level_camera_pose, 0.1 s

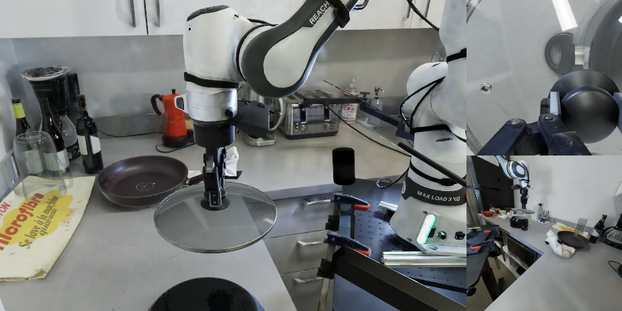R -33 366 602, 2 100 -2, -11 -2 -99, 46. Camera 631, 0 42 91, 100 0 0
R492591401502600498489498401046

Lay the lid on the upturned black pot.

R487592379505600500487500401006
